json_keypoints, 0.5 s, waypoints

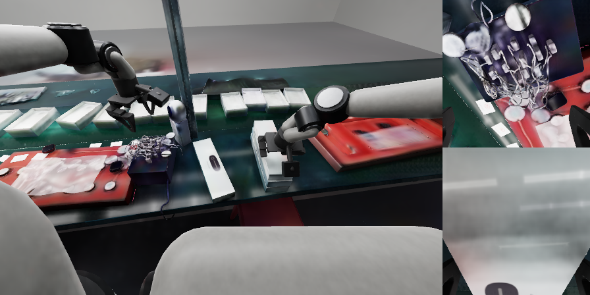R 446 -123 94, 29 1 -96, -4 100 0, 87. L 483 305 214, 0 0 -100, -95 30 0, 89. Base. Camera 63 59 519, 70 1 -72, 0 -100 -1
{"right": {"points": [410.6, -123.7, 208.6, 448.0, -176.2, 94.1, 444.0, -69.3, 93.7]}, "left": {"points": [483.2, 304.7, 334.0, 430.9, 321.6, 214.2, 535.1, 288.8, 213.8]}, "base": [0.0, 0.0, 0.000]}

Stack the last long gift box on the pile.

{"right": {"points": [416.8, -119.4, 257.8, 452.8, -171.9, 142.1, 444.5, -62.2, 142.1]}, "left": {"points": [483.2, 304.7, 334.0, 430.8, 321.6, 214.2, 534.9, 288.9, 213.8]}}
